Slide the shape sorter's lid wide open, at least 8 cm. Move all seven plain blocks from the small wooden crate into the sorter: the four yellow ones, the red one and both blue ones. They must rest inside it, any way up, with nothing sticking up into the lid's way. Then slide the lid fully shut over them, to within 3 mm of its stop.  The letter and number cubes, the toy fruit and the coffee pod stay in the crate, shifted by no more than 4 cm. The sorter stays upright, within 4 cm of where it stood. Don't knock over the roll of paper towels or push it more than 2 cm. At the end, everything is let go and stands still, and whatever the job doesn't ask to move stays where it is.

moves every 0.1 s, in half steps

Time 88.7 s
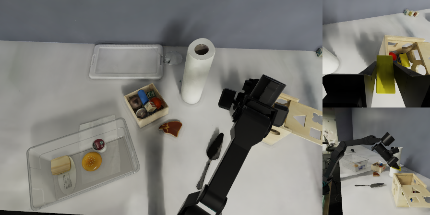C564 R572654332535571561591491459024

hold
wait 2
R515498499503502501490
R530498498507502501490
R563498497516504501490
R586500497521506502490
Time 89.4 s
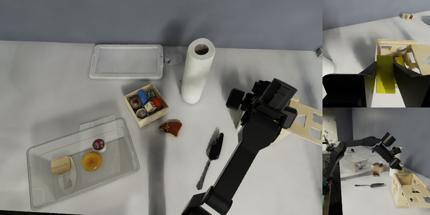C564 R581653332536566566590494456024

R589518499516506505490
R579536505511506508490
R547550508502504508490
R522560509496500509490
R504546507492498506490
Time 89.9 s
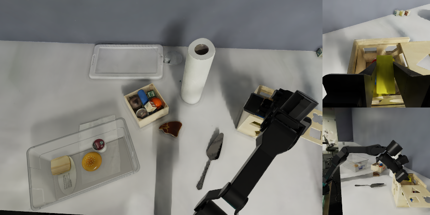C564 R594664332535565567588503452024

R504534503493500504490
R501514502
R500506500
R498504501
hold
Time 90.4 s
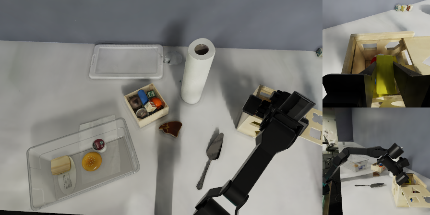C564 R595667333534567566588502452024

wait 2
R500500500500500500521
R500500500501500502521
R498484496502500499520
R496468493504500495500
R477442489508496494500
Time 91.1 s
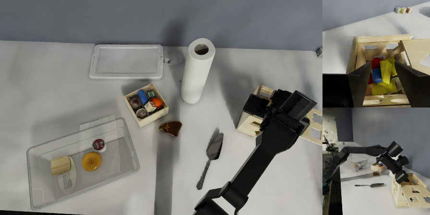C564 R594663332535565567588502453045

R459424490510492493500
R419448499504482498500
R387480508496474506500
R364504515491468509500
R355508516489464510500
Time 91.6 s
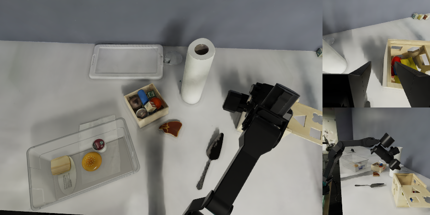C564 R569654333520566573595504470045

R351510516489462510500
R353510515490464512500
R351510516490464512500
R353512516489464510500
R351512516489464510500
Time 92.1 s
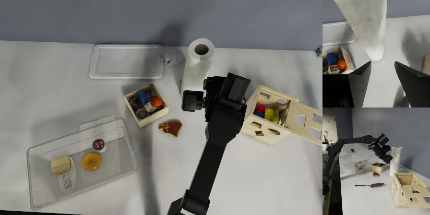C564 R532656337491573568599512501045

R353514515489464510500
R353514515489464510500
R353516516489464510500
R361522517489466510500
R370524517489468510500
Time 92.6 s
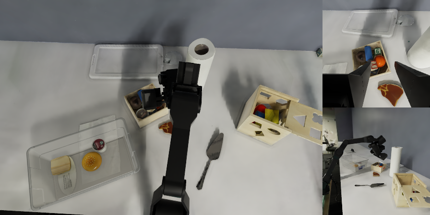C564 R495660341465576554593522529045

R403540521489478505500
R434552525490488503500
R466548522492496502500
R483536515494500501500
R496516509
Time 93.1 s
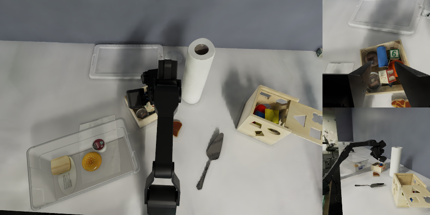C564 R482671345459579546590526535045

R499504503
hold
hold
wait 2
R492512506
R490528516
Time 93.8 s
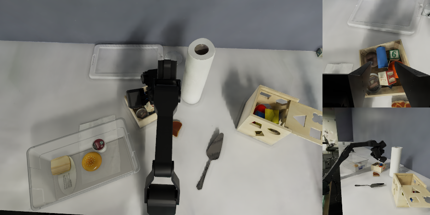C564 R482672347459579546590526535045

R481542523501502502500
R477550530
R481548528
R483538524
R485530519
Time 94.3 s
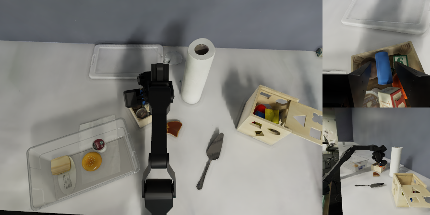C564 R477683353459579546590526534045

R488524515
R494512510
R497506504
hold
R502504499
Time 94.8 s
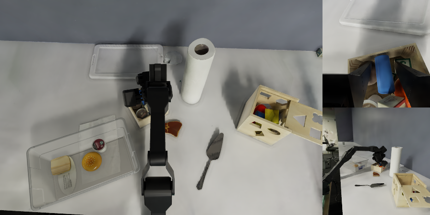C564 R476685354459578547590526534045

hold
hold
hold
hold
R497502499500500500460
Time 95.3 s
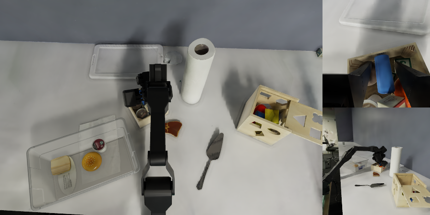C564 R476685354459579547590526534037

R498502501500500500460
R500502500500502500470
R503500501500502500475
R500500500500500500475
R498500501500500500475
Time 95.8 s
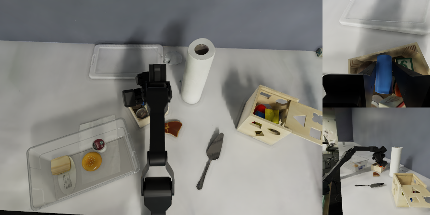C564 R476685354459578547590527534025

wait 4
R502484499503500501490
R504466498505500502490
R504440498510500502490
R503418496516500501490
R514398493523502502490
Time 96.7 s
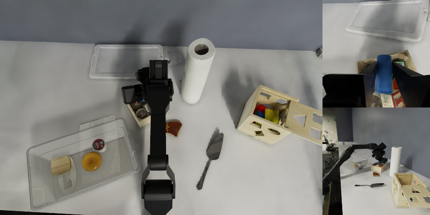C564 R477674354459575553590524535025

R524390490526506502490
R562414477518516495490
R594442463509524491490
R622468458502532490490
R635472456499534489490
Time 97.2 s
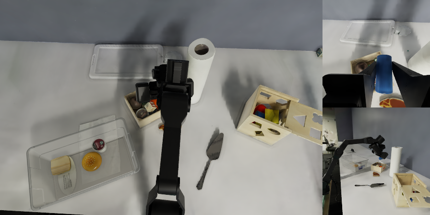C564 R498657347475571566597516520025

R637474457500534487490
R638478459500536487490
R638484463500536487490
R642486466500536487490
R644490469500536487490
